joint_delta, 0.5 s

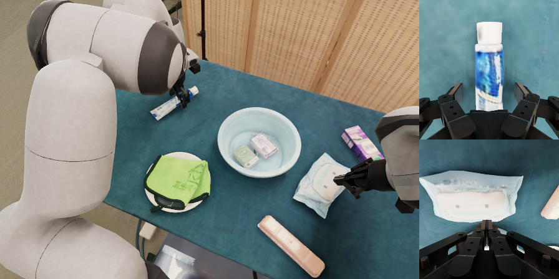R joints -42 3 41 -147 52 144 13, 451 -191 126, 11 49 -86, -97 25 2, 1. L joints 2 38 12 -110 -13 146 6, 605 403 23, 0 1 -100, -47 -88 -1, 72. Camera 6 -4 823, 50 23 -83, 41 -91 0

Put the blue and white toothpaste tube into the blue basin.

R504506492501501517497499 L500500500500500500500501
